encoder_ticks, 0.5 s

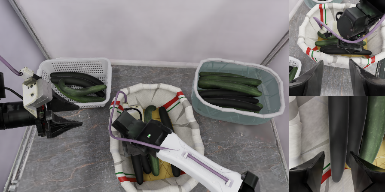R joints 53 114 109 -64 7 38, 257 50 166, 30 22 -93, 27 -95 -14, 43. L joints 6 88 119 -89 68 56, 280 191 414, 30 -90 -31, -95 -32 2, 44. Camera 70 20 888, 49 -1 -87, 0 -100 1
2654,3349,3292,1317,2127,2480,43,2121,3054,3398,1034,2821,2691,44

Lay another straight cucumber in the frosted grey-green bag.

2659,3396,3288,1323,2127,2482,43,2121,3054,3398,1034,2821,2691,44
